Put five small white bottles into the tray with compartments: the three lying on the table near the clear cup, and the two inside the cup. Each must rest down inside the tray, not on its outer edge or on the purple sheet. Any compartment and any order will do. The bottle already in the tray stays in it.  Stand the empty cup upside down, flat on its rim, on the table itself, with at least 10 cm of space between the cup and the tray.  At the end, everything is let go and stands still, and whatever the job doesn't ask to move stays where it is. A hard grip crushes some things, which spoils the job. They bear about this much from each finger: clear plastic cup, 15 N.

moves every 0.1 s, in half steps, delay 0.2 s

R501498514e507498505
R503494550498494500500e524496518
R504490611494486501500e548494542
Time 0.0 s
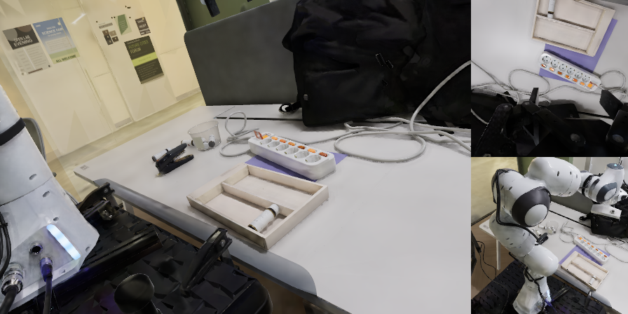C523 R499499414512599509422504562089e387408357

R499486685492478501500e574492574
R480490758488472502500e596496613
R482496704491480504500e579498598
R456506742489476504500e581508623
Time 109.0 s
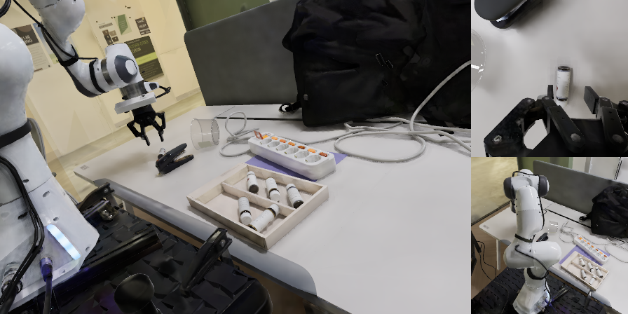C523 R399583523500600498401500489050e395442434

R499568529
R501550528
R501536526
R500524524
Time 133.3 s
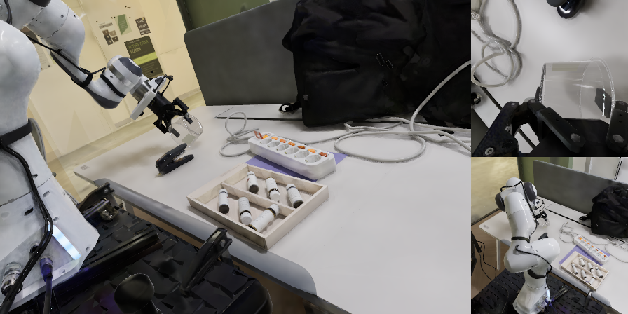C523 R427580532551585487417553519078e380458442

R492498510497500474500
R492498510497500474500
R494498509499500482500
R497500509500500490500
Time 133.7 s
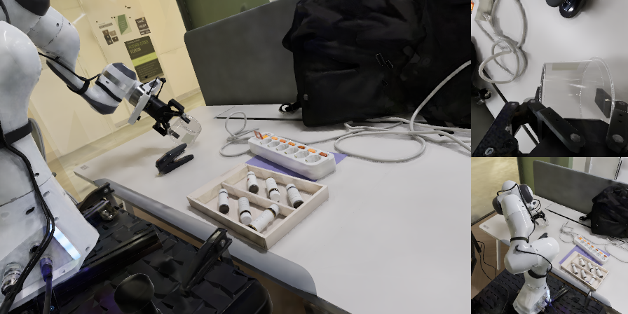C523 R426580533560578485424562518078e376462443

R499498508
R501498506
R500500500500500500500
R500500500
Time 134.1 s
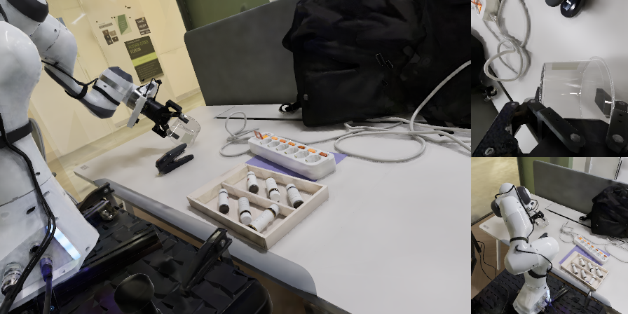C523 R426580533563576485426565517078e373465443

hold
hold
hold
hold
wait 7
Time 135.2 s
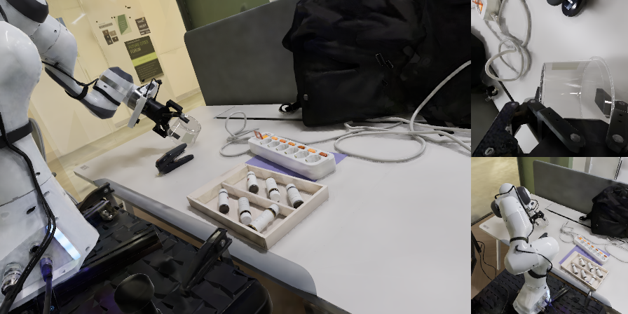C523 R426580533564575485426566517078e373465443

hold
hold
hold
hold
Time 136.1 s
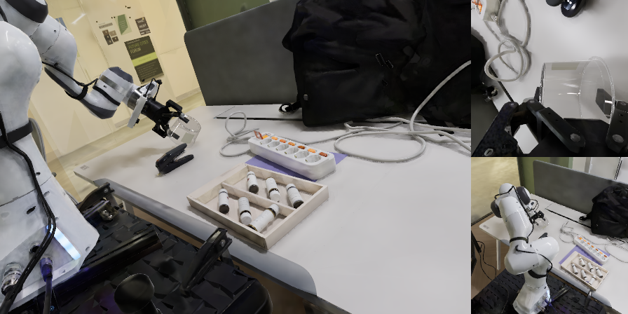C523 R426581533563576484426565517089e373465443

R503494504
R503494504
R503494504
R503494504
R505494503
R504494501
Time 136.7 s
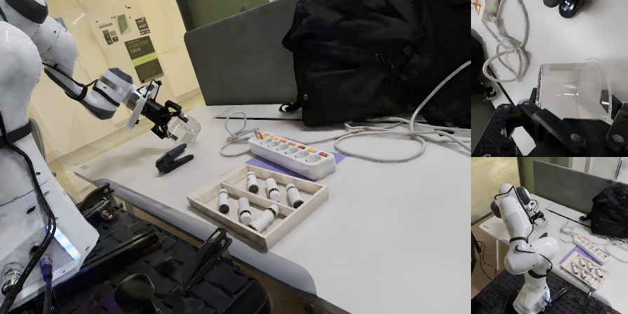C523 R425581533563576485426565517089e373466443

R498490500499500494500
R494484501498500490500
R488480500497500484500
R486476501496500480500
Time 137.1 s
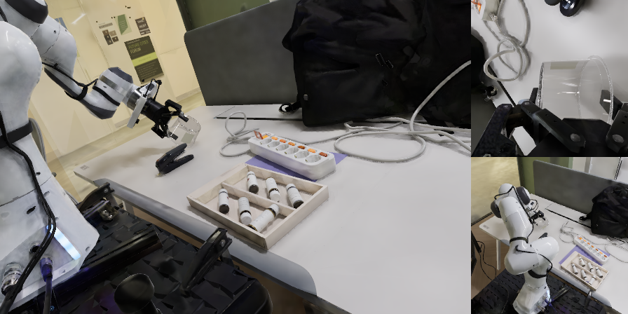C523 R425580534563576485426565517089e372466443

R482484501496500476500
R480494504495500474500
R479502506497502472500
R479506508499502472500
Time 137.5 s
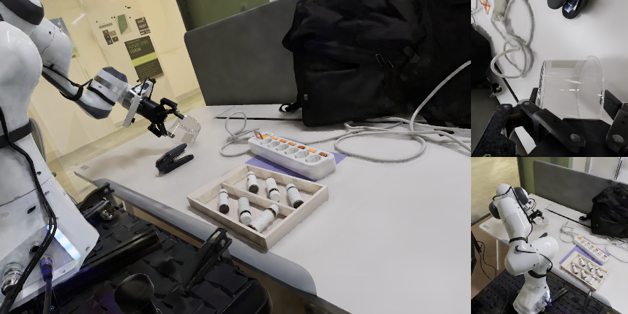C523 R422577534568571484430570514089e369467443

R478512512499502472500
R478514512499502474500
R474522515502502475500
R472528515502502479500
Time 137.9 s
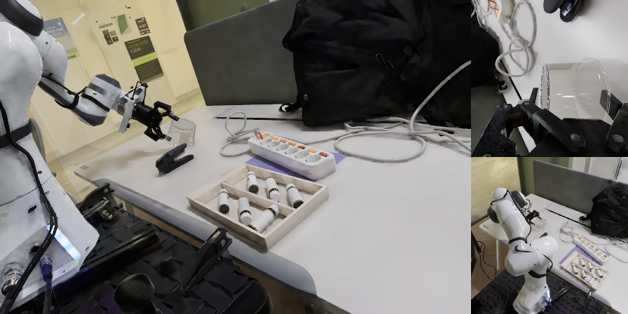C523 R417579534574565482436576512089e366474443

R474532515503502483500
R476534514503504485500
R486524511504504489500
R491516508504504491500
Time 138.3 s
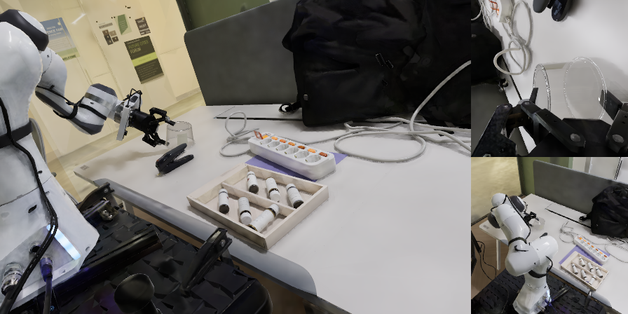C523 R413583536578560482441580510089e364481444

R485500507505504493500
R477484508505506495500
R465474508505506495500
R457470508503506495500
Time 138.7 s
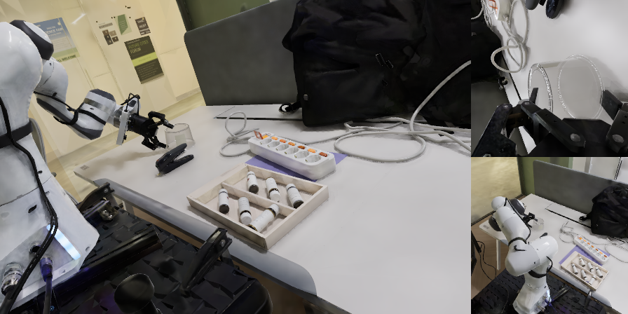C523 R411584537579559482442581511089e364486444

R456464504504504499500
R458462502502504502500
R467442496504506509500
R474418492503506518500
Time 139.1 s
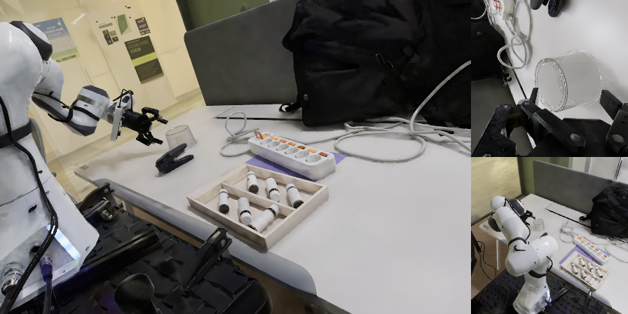C523 R406579540579559484443581512089e363484444

R481416487502506520500
R484422479500506520500
R487454474499504516500
R487484472498504513500
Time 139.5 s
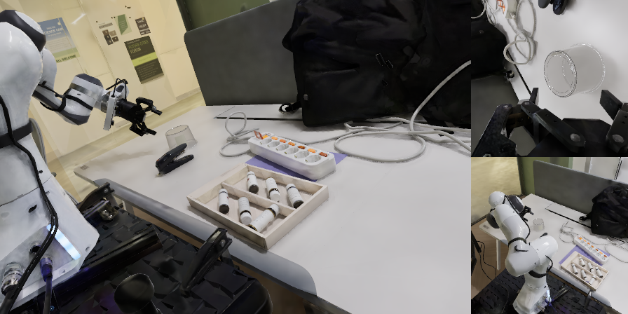C523 R404566542576563485438577515089e363478443

R487506474497502509500
R488514478497500507500
R489512482
R489508484
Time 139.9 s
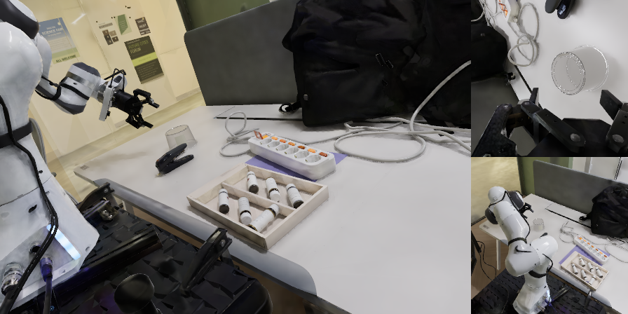C523 R403563541574566484436575515089e363472442

R489502486
R492498491
R497498494
hold
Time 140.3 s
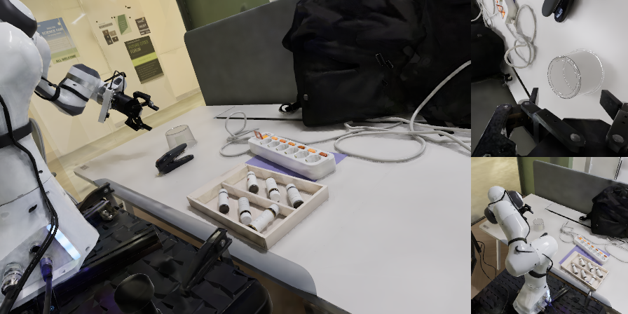C523 R402564539572567483435574514089e363470441

hold
hold
hold
hold
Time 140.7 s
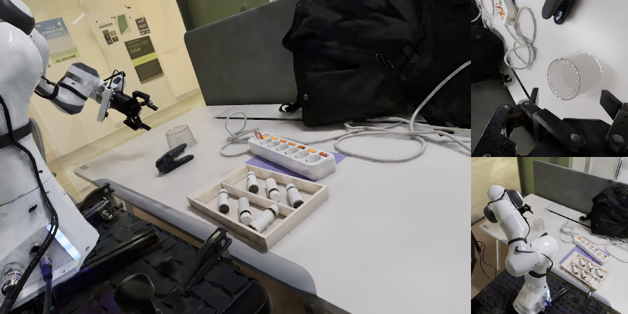C523 R402564539572567483434574514089e363469441

hold
hold
hold
hold
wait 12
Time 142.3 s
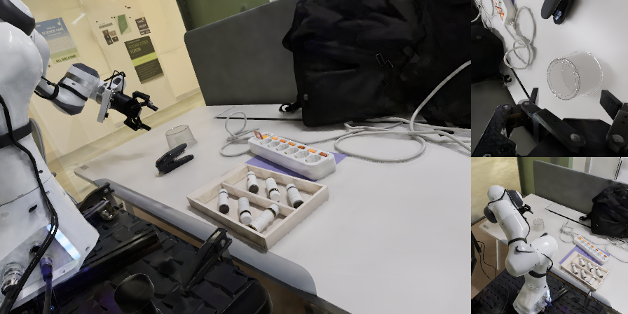C523 R402564539572567483434574515089e363469441

hold
hold
hold
hold
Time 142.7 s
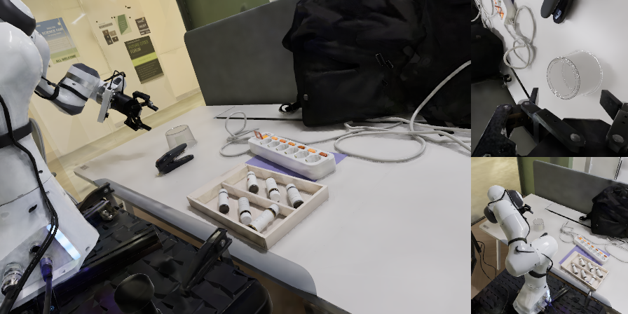C523 R402564539572567483434574515089e363470441

hold
hold
hold
hold
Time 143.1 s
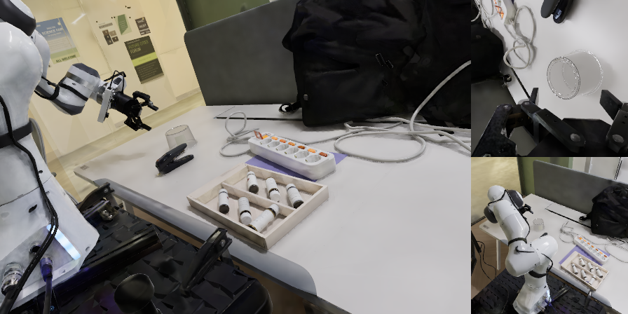C523 R402564539572567483434574515089e363470441

done
